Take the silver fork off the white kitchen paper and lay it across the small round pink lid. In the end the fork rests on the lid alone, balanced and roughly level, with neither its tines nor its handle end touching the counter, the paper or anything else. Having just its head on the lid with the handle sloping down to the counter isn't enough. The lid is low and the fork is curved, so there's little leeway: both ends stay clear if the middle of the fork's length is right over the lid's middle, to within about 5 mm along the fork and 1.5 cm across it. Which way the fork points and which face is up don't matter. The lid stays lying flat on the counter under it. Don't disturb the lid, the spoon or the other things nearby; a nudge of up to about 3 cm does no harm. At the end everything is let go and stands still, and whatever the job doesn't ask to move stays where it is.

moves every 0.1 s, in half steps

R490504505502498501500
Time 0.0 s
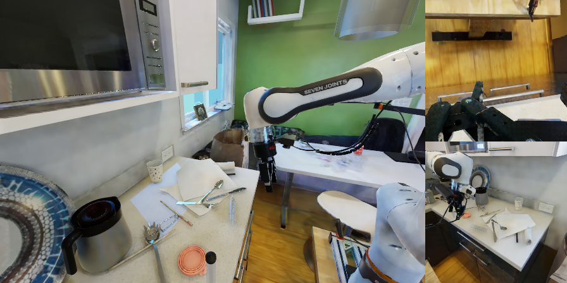C521 R552595375520593468452481414088e638507335

R480508511503498503500
R453516524507494506500
R431522536508490507500
R429522537508488507500
R419526541510488507500
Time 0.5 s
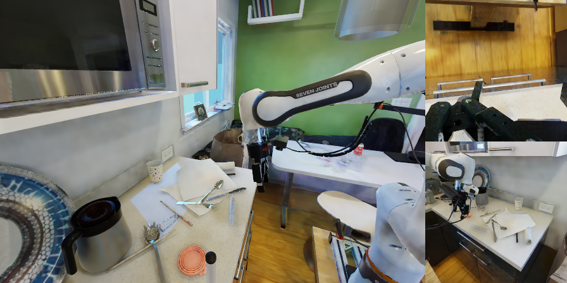C521 R545598379517595472455482412088e633507337

R414528546512486508500
R410528551512486508500
R427520543511488505500
R426520545511488505500
R421520548513486506500
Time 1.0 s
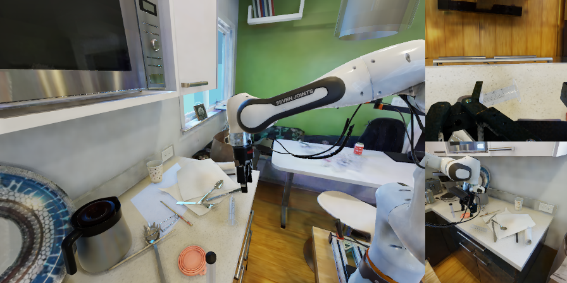C521 R531602386513597478461484409088e623508342

R414522552514486508500
R429518544513488506500
R426520545513486506500
R421520548513486506500
R412520551514484508500
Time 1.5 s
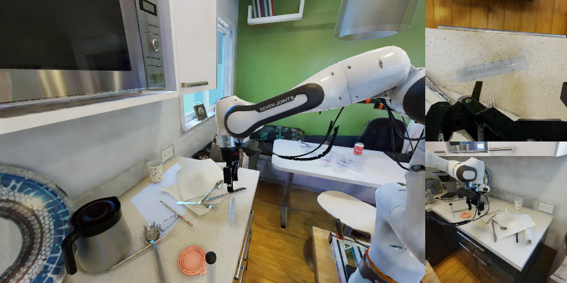C521 R518606393509598484468488406088e613510345

R427516543513488506500
R424518545513488506500
R419518547513486506500
R410518553514486508500
R424516545513488506500
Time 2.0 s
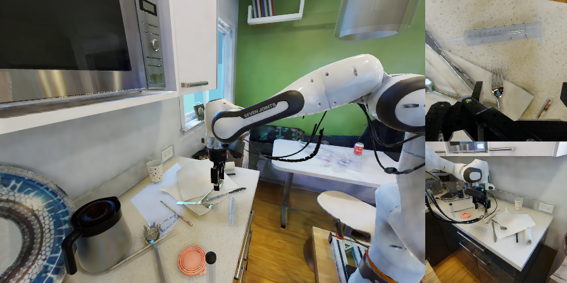C521 R504609400504599491474492404088e604513349

R422516546513488506500
R422516546513486506500
R419514547513486506500
R429512542511488505500
R439512536510490503500
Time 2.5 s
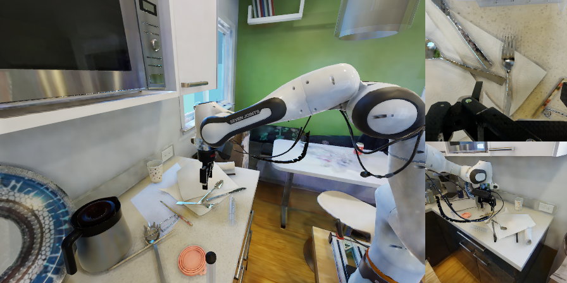C521 R492611406501600496480497402088e595518352

R447508532508494502500
R454506528506494502500
R459504526506496500500
R467504521504496499500
R472504519
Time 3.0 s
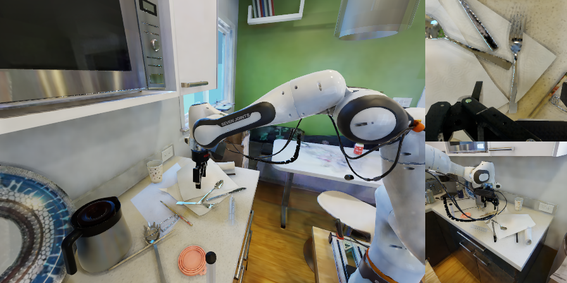C521 R485613410499600498481498402088e589521354

R476504518
R478504517
R481502515
R488502513
R493500510
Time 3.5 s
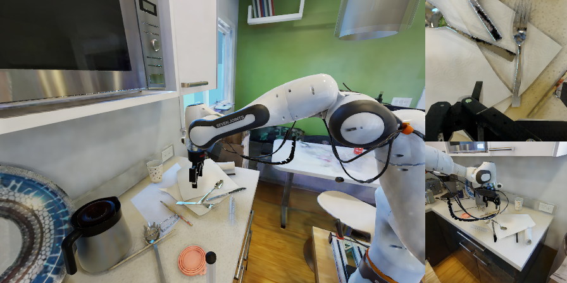C521 R481613411499600499481499402088e586524355

R498500508
R502498507
R503498505
R503498505
R503500505
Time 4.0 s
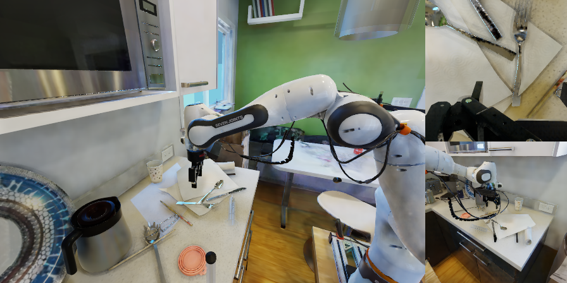C521 R481613412500600499481499402088e586524356

R502500507
R501502504
hold
hold
hold
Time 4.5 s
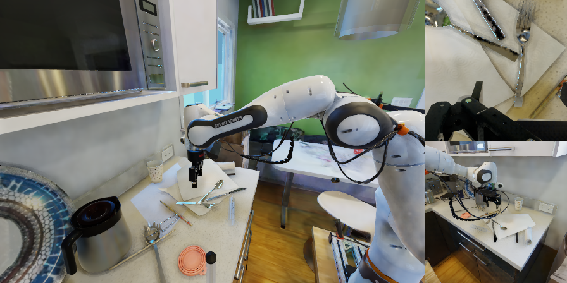C521 R481613412500600499482500402088e585525356

hold
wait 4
R497510495501500498491
R494520492499500498491
R486546485498500493468
R476570481499500489475
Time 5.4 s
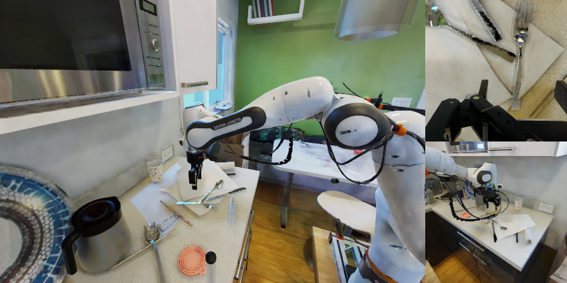C521 R481616411502600499483499401072e584526357

R475570484499500489477
R476574489499502489466
R479570492501502490475
R483562493501502490479
R485548494502504492486
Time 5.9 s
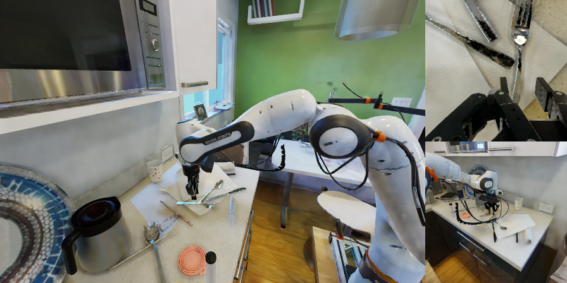C521 R479630409508600497485498401035e577532359

R487538494504504495495
R488530497
R490526497
R492522498
R492522500
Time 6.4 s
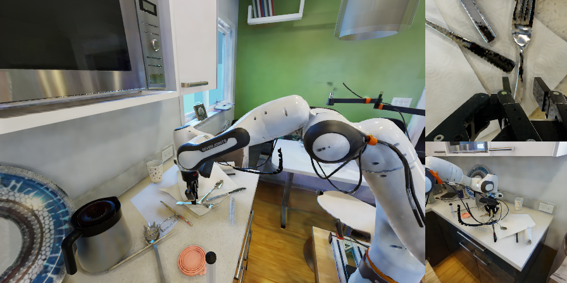C521 R478635408511599497485498401032e575535359

R490518499
R490520499
R490520499503504503500
R490518499503504503500
R490514499503504503500
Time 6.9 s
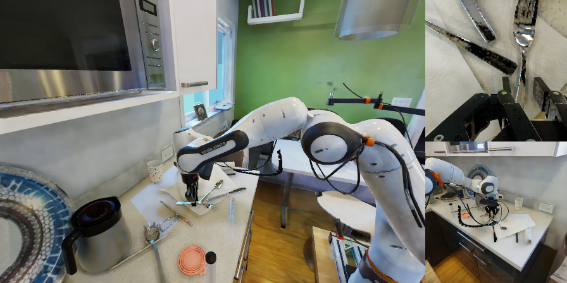C521 R478638408511599497485498401032e574536360

R490510499503504503500
R490506499503504503500
R490504499503504503500
R490504499503504503500
R492504498
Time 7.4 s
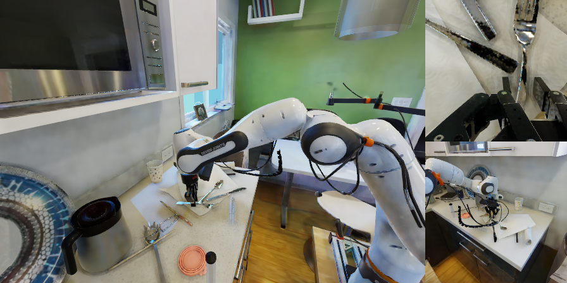C521 R477638409511599497484499401032e574537360

R497504497
hold
hold
R505500504
R505500504
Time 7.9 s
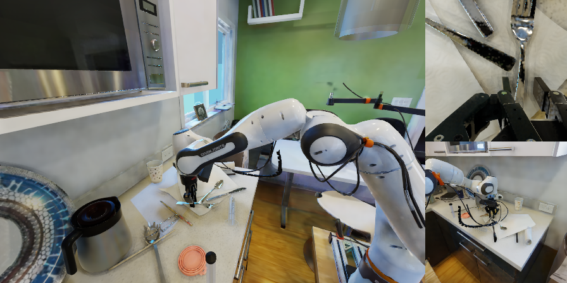C521 R476639408510599498483499401032e573537359

R504500501
hold
R503500497
R503500497
hold
hold
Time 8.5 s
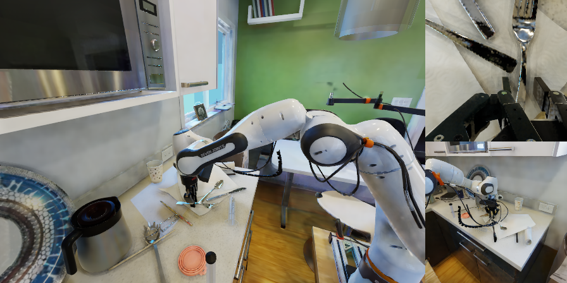C521 R477639408510599498483500401032e573537359

hold
hold
R501496498500500500468
R501496498500500500468
R501496498500500500471
R501496498500500500481
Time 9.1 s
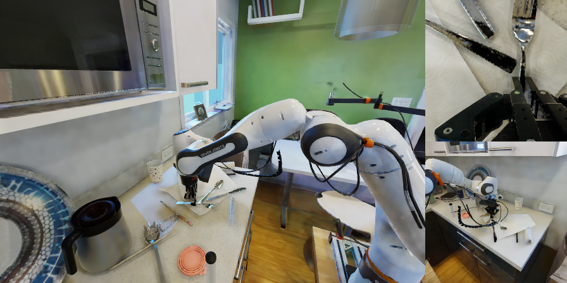C521 R477639408510599498483500401010e573537359

R502498499500500500490
R502498499500500500491
R502498499500500500491
hold
hold
hold
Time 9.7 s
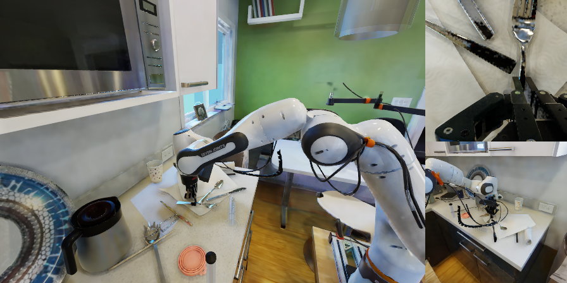C521 R477639408510599498483500401009e574536359

hold
R498492499
R498482499
R500460485
R502440471
R506436443
R512438422499504498491
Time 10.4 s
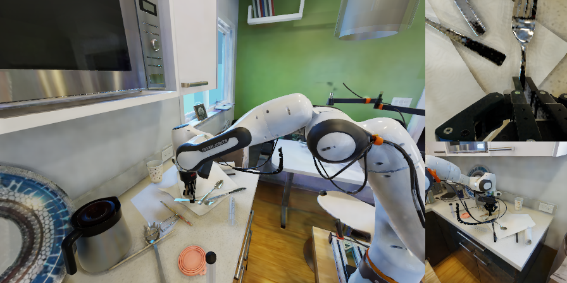C521 R476631404509600499484500401009e576533356

R516446409499506498491
R520462402499508496491
R522474398499508496491
R522484398499510496491
R519490420499508498491
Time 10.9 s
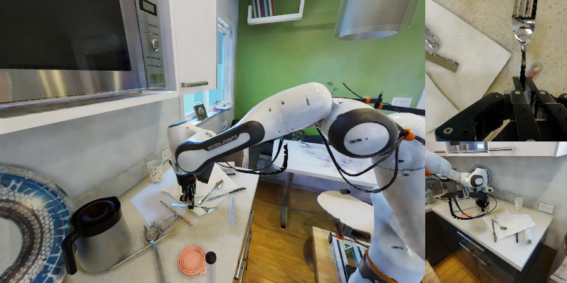C521 R477625386509600498480500402009e581527349

R517494422499508498491
R513498420500508500491
R509500411500508500491
R507500425
R507502421500506500491
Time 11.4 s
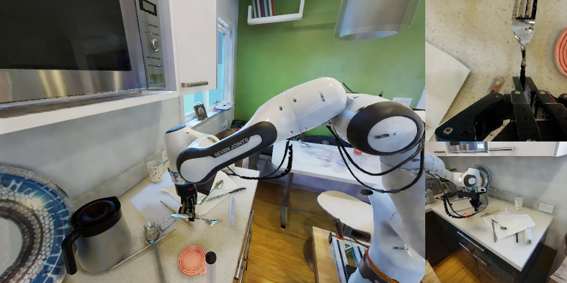C521 R480625371510599497476499403009e584523345

R506504423500506500491
R504506422500506500491
R503506432501506502491
R500506442
R501506452
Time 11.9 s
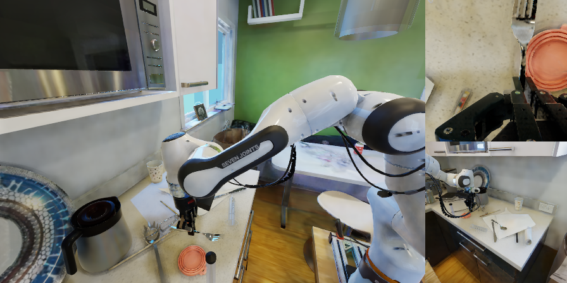C521 R481627358510599497474499403009e586521341

R501504461500504500491
R499502468
R497502474
R495500476
R494500477
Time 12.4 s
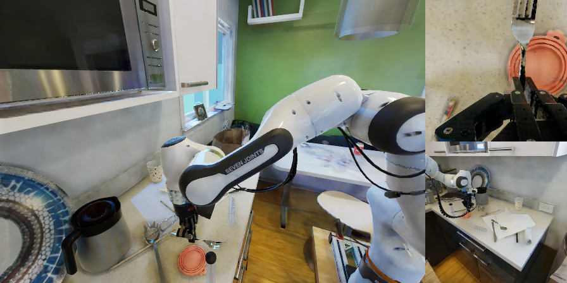C521 R482628353510599497473500404009e587521340

R495500476
R495500476
R495500482
R495498488
R494496492
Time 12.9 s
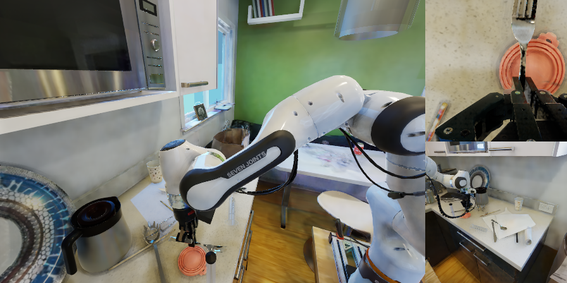C521 R482629350510599497473500404009e587521339

R493494496
R493494496
R493494496
R493496496
R494498498
R495498503
